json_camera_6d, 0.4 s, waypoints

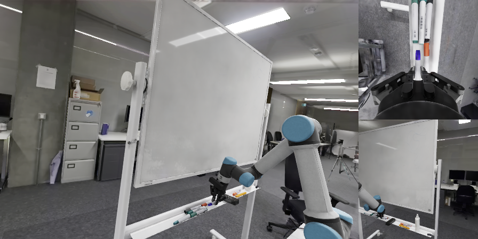R 227 518 1102, -28 94 21, -61 -34 72, 15. Camera 568, 15 -99 -6
{"arm": {"position": [0.227, 0.518, 1.102], "rotation": [-0.746, -0.075, -0.662, -0.606, -0.337, 0.721], "gripper": 0.015}}

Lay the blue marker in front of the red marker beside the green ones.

{"arm": {"position": [0.226, 0.520, 1.104], "rotation": [-0.745, -0.074, -0.663, -0.607, -0.338, 0.720], "gripper": 0.000}}
